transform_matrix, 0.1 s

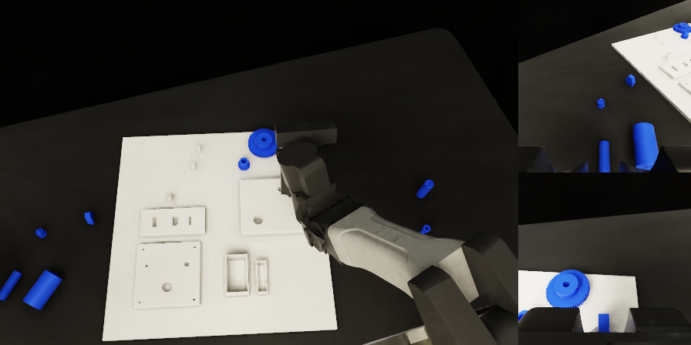R 487 -177 31, 85 -17 -50, -20 -98 0, 9. L 406 377 60, 67 -57 -47, -65 -76 0, 35. Camera 146 -5 777, 42 -12 -90, -29 -96 0
right matrix: 0.493 -0.197 0.848 0.487 -0.099 -0.980 -0.170 -0.177 0.864 -0.001 -0.503 0.031; gripper: 0.009
left matrix: 0.354 -0.649 0.674 0.406 -0.306 -0.761 -0.572 0.377 0.884 -0.004 -0.468 0.060; gripper: 0.035

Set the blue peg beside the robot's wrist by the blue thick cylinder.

right matrix: 0.495 -0.197 0.846 0.487 -0.099 -0.980 -0.171 -0.177 0.863 0.001 -0.505 0.059; gripper: 0.000
left matrix: 0.344 -0.673 0.654 0.404 -0.317 -0.739 -0.594 0.363 0.884 -0.003 -0.468 0.085
